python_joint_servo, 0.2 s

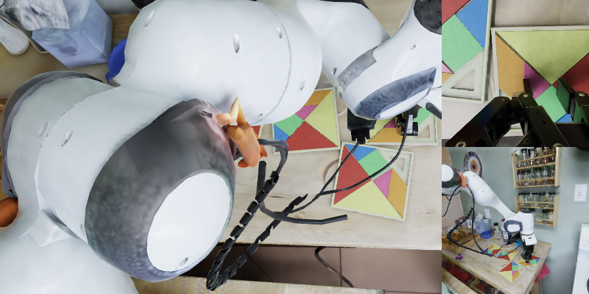R joints 2 31 -37 -122 33 143 32, 461 -331 20, 1 0 -100, 100 -2 1, 34. Camera 144 -205 856, 28 24 -93, 7 -97 -23
arm.servo_j([0.039, 0.538, -0.647, -2.127, 0.579, 2.503, 0.566])
arm.gripper.move(0.034)

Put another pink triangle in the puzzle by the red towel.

arm.servo_j([0.053, 0.509, -0.667, -2.151, 0.560, 2.501, 0.567])
